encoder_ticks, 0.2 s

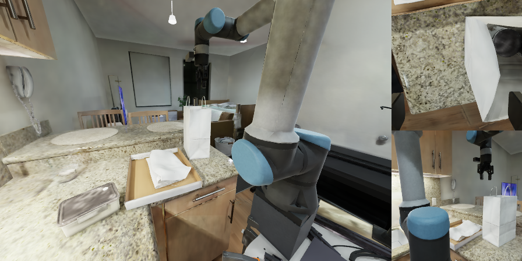R joints -192 -93 91 -87 -90 -86, 484 36 352, 0 0 -100, 96 -27 0, 77. Camera -130 440 323, 82 -50 -29, -52 -86 1
-132,988,3080,1053,1022,1069,77

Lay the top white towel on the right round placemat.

-122,1000,3076,1054,1017,1062,77
